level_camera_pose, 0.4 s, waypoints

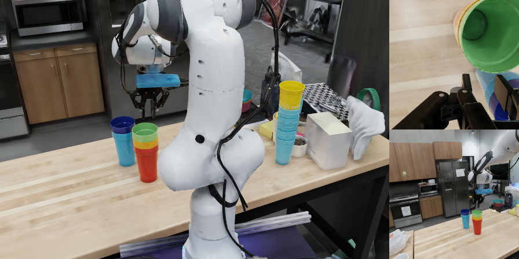R -164 634 1178, -9 100 -3, -95 -10 -28, 32. Camera 867, 0 51 86, 100 1 0
R459658545491600497405490472032

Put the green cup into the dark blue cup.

R467656534492600497405492471032
